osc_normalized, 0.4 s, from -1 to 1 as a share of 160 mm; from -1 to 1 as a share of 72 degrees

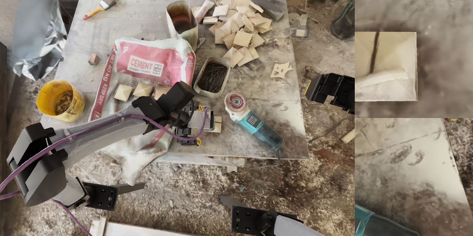R 344 -377 291, 47 -9 -88, -22 -98 -1, 93. L 283 -61 97, 5 -62 -78, -100 -3 -4, 92. Camera 110 -46 716, 30 10 -95, 14 -99 -6

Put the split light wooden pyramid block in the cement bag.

[0.000, 0.000, 0.000, 0.000, 0.000, 0.000, -0.99, 0.000, 0.001, -0.007, 0.001, 0.002, 0.000, -1.00]
